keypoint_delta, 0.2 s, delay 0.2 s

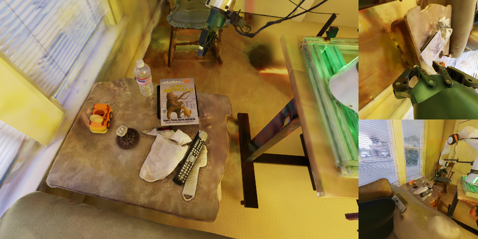R 96 578 610, -36 77 -53, -43 -64 -64, 46. Camera 721, 0 89 45, 100 0 0

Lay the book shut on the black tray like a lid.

R499502499501502501497496496
